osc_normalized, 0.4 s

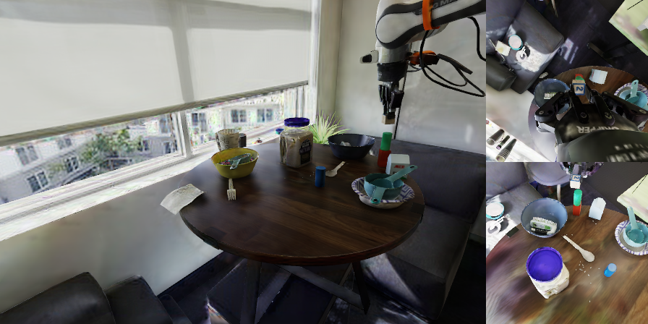R 542 -274 185, -5 -16 -99, -61 78 -10, 31. Camera 295 642 374, 68 -63 -37, -70 -71 -7

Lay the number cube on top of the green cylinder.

[-0.001, 0.006, 0.001, 0.000, -0.004, 0.001, 1.00]
